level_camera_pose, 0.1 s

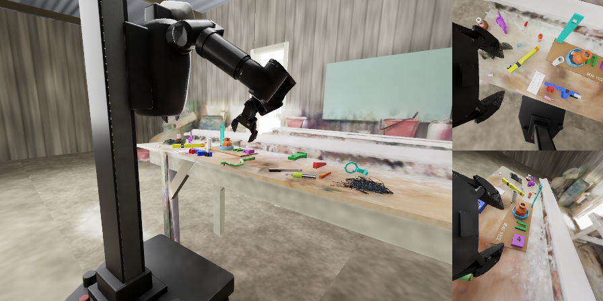R 83 156 1244, -17 74 65, 76 52 -39, 92. L -339 90 1452, 14 99 4, -43 10 -90, 92. Camera 258, 0 18 98, 100 0 0
R521539561483574565576552461092 L415522613514599504457510410092

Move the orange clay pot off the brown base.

R520539562482574565576553461092
